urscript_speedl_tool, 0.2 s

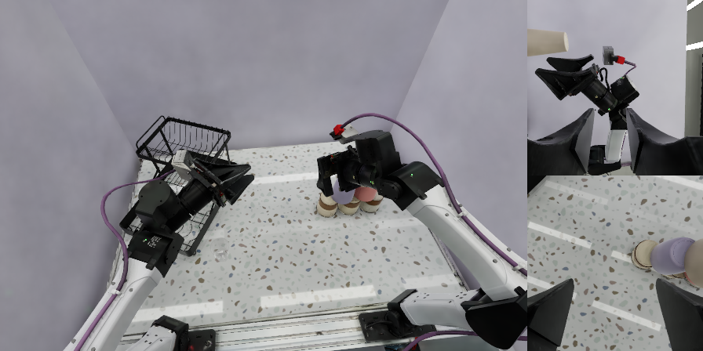R 175 571 450, -36 61 71, 90 4 43, 87. L -54 445 369, 70 -10 71, -10 -99 -4, 34. Camera 873, -2 78 63, 100 3 0

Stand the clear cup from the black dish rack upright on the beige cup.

speedl(in_tool([-0.048, -0.098, 0.040, 0.18, 0.11, -0.12]), a=5) # right
rq_move(0) # right
speedl(in_tool([0.000, 0.000, 0.000, 0.00, 0.00, 0.00]), a=5) # left
rq_move(157) # left
